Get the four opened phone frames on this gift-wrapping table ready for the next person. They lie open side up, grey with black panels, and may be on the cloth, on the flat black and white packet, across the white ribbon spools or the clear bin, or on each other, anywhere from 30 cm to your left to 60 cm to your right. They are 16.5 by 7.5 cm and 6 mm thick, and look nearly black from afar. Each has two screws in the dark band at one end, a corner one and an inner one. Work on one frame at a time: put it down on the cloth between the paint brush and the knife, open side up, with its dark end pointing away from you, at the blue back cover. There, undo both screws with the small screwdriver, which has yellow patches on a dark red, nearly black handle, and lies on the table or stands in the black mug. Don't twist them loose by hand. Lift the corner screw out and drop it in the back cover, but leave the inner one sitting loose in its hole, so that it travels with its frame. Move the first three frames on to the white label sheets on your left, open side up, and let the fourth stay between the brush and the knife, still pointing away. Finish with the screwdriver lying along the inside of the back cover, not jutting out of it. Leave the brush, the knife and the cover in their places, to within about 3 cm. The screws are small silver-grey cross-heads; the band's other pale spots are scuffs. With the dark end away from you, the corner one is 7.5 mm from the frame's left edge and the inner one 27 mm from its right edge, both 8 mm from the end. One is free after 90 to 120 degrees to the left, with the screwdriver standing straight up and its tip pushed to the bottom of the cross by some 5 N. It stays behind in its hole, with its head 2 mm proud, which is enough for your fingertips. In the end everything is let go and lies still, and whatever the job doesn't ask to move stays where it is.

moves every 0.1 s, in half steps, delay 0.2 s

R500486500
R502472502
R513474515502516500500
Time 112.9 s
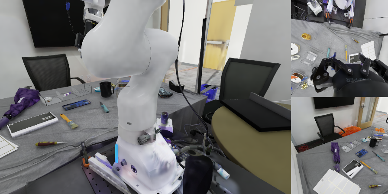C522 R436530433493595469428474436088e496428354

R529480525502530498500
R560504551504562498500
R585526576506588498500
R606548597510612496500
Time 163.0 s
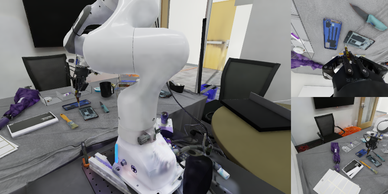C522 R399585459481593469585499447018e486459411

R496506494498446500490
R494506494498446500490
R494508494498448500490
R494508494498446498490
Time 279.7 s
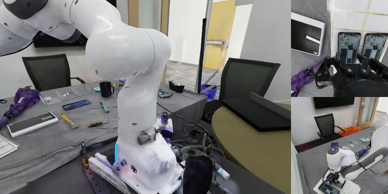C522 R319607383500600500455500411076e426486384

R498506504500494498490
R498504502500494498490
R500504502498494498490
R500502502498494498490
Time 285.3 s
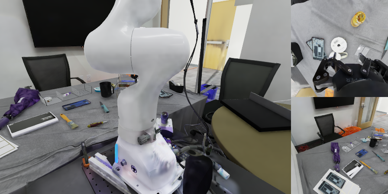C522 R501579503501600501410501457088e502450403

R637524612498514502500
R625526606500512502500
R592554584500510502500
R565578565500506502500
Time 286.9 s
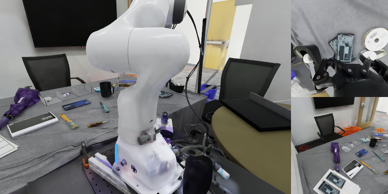C522 R531596525500600499405500468088e513476420

R504508502
R504502502
R504496500
R502496500
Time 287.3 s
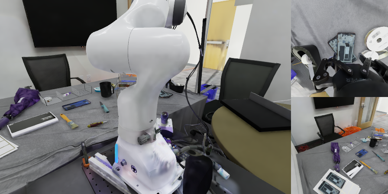C522 R531598525500600500405500467088e513477421

hold
hold
hold
hold
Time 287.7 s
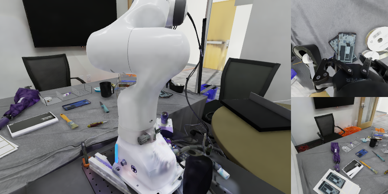C522 R531598526500600500406500467088e514478421

hold
R502512498
R502524498
R504542498
R504554500
R504550504
R504538508
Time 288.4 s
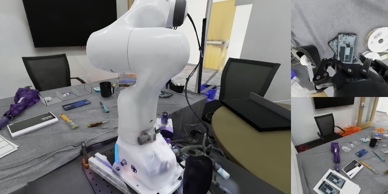C522 R531602525500600500406500467088e514479421

R506522510
R506510510
R504504508
R504504506
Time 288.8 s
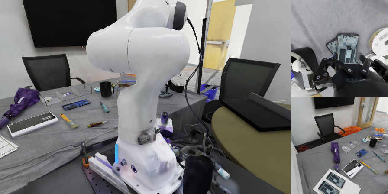C522 R531606525500600499406499467088e514482422

R504506506
R504506504
R504508504
R502508502
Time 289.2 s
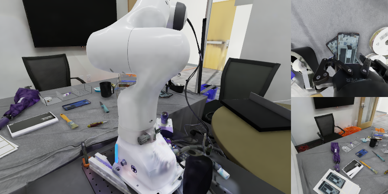C522 R531606525500600500406500467088e514482423

R502508502
R502508502
R504506502
R504504504
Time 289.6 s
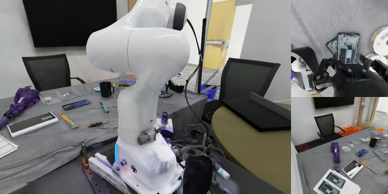C522 R531607525500600500406500467088e514483423

R504504504
R504504504
R502504502
R502504502
hold
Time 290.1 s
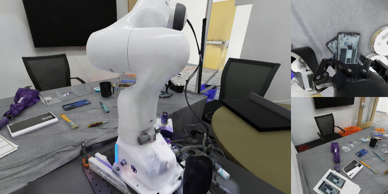C522 R531607525500600500406500467088e515483423

hold
hold
hold
R498498500498500500468
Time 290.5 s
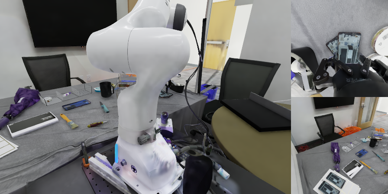C522 R532608526500600500406500467088e515484423

R498498498498500500468
R498498498498500500470
R498498496498500500481
R498500496498500500481
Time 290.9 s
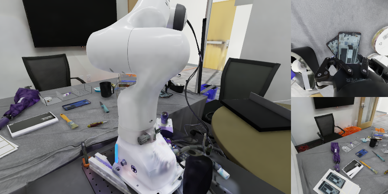C522 R532607526500600500406500467076e515484423

R498500496498500500481
R498500496
R498500496
R498500496
R498500496
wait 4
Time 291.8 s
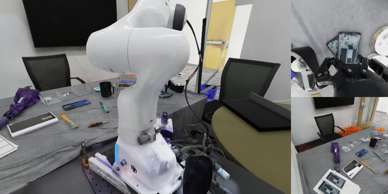C522 R531607526500600500406500467076e514484423

R500482498
R500466498
R500422500
R500378500
R490354494
R479346483
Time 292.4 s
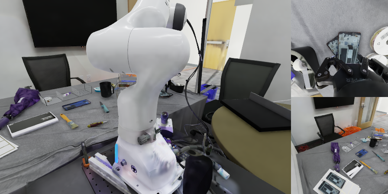C522 R532603526500600499406500467076e514481422

R436386451502496502490
R396428419500494504490
R355466387500490504490
R334484372502490502490
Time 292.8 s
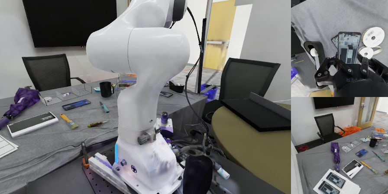C522 R527585525501600499406501465076e511470418

R326486362504488502490
R326482356506488500490
R333476354506488498490e432394407
R338472356508488498490e432404407
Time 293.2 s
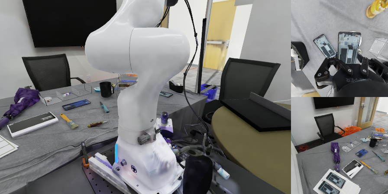C522 R501586510499600497409498460076e503459411

R342472359508486498490
R344472363508488500490
R346474365508488500490
R346474369508488500490
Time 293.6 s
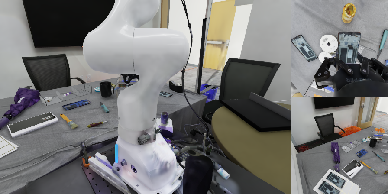C522 R475586492500600496412498453076e493449402

R346476373510488500490
R346476375510488500490
R347488379510488500490
R349498383510488502490
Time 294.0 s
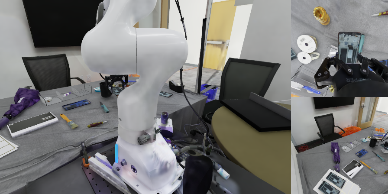C522 R449586474500600496415498447076e485444395

R361530392510488502490
R368558400508488502490
R390578419508490502490
R403590435506492504490
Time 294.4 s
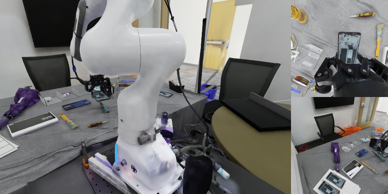C522 R427589456502600497419500442076e477443392

R436588463506496506490
R462580488504498506490e452546536
R480558509506500506490e465538526
R485540517506500504490
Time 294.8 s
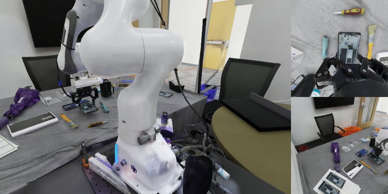C522 R415602445502600497421500439076e469448395

R485522515506500506490
R483512513506500506490
R483504511506500506490
R486502509506500506490
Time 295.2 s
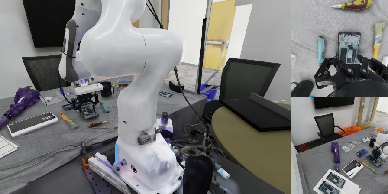C522 R416608446502600498421500439076e466453398

R486500507506500506490
R486500507504500504490
R488498505504500504490
R488498505504500504490
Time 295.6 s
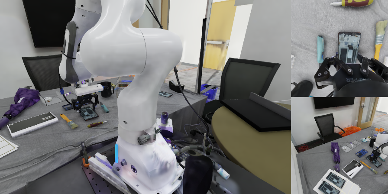C522 R415609447502600498421500439076e465453399

R488498505504500504490
R490498506504500504490
R490498506
R492498504
R496498502
hold
